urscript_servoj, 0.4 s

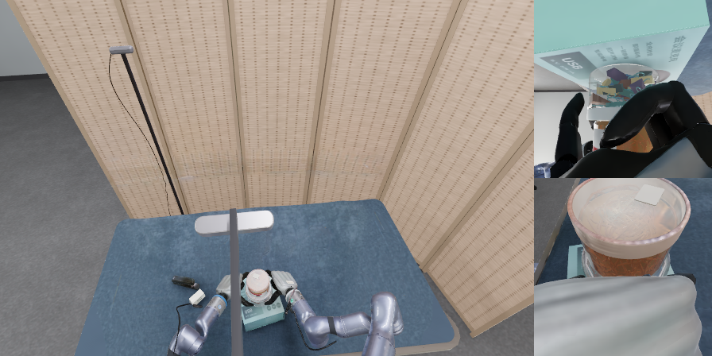R joints 49 -90 30 -117 -14 66 -48, 392 -16 135, -4 79 -61, 100 6 0, 97, tips -16 71 140, -22 152 145, -31 82 98, -43 82 79, -60 84 69. L joints -10 -122 -63 -116 173 -40 -52, 391 45 133, 1 -79 -61, 100 1 0, 96, tips 1 65 145, 7 147 154, 20 80 97, 33 81 78, 48 86 68. Camera -64 -26 1221, 71 -1 -71, -4 -100 -2
servoj([0.8509, -1.5636, 0.5177, -2.0343, -0.2488, 1.1552, -0.8453]) # right
rq_move(15) # right
set_thumb([-0.016, 0.071, 0.140]) # right
set_index([-0.022, 0.152, 0.145]) # right
set_middle([-0.031, 0.082, 0.098]) # right
set_ring([-0.043, 0.082, 0.079]) # right
set_little([-0.060, 0.084, 0.069]) # right
servoj([-0.1682, -2.1377, -1.1071, -2.0232, 3.0262, -0.6903, -0.9142]) # left
rq_move(17) # left
set_thumb([0.001, 0.065, 0.145]) # left
set_index([0.007, 0.147, 0.154]) # left
set_middle([0.020, 0.080, 0.097]) # left
set_ring([0.033, 0.081, 0.078]) # left
set_little([0.048, 0.086, 0.068]) # left

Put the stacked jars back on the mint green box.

servoj([0.8293, -1.5203, 0.5146, -2.0528, -0.2540, 1.1269, -0.8306]) # right
rq_move(0) # right
servoj([-0.1591, -2.0936, -1.1181, -2.0371, 2.9838, -0.6797, -0.9140]) # left
rq_move(0) # left
set_thumb([0.001, 0.066, 0.145]) # left
